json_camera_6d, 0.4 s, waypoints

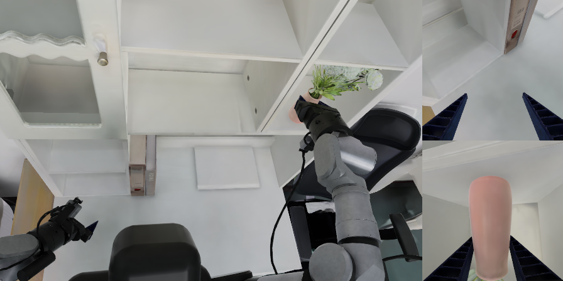R 298 -123 904, 0 -48 88, -97 -21 -11, 52. L -443 264 1053, 27 -19 94, 82 56 -12, 89. Camera 1257, 21 -49 -84
{"right": {"position": [0.298, -0.123, 0.904], "rotation": [-0.241, 0.851, 0.467, -0.971, -0.212, -0.114], "gripper": 0.052}, "left": {"position": [-0.443, 0.264, 1.053], "rotation": [0.508, -0.803, -0.312, 0.817, 0.564, -0.121], "gripper": 0.089}}

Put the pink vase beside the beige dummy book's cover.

{"right": {"position": [0.303, -0.010, 0.854], "rotation": [-0.237, 0.848, 0.474, -0.971, -0.209, -0.112], "gripper": 0.012}, "left": {"position": [-0.443, 0.264, 1.053], "rotation": [0.509, -0.802, -0.312, 0.817, 0.565, -0.120], "gripper": 0.089}}
